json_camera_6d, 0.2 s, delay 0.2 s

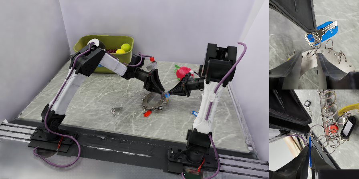R 187 11 952, -85 15 51, 39 82 41, 4. L 140 3 971, 84 42 -34, -53 51 -68, 22. Camera 705, 0 -78 -62
{"right": {"position": [0.187, 0.011, 0.952], "rotation": [0.356, -0.548, 0.757, 0.391, 0.823, 0.412], "gripper": 0.004}, "left": {"position": [0.140, 0.003, 0.971], "rotation": [0.113, -0.752, -0.650, -0.531, 0.507, -0.679], "gripper": 0.022}}

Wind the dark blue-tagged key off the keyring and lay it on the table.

{"right": {"position": [0.189, 0.005, 0.949], "rotation": [0.370, -0.566, 0.737, 0.386, 0.815, 0.432], "gripper": 0.000}, "left": {"position": [0.149, 0.007, 0.974], "rotation": [0.117, -0.753, -0.647, -0.531, 0.503, -0.682], "gripper": 0.022}}
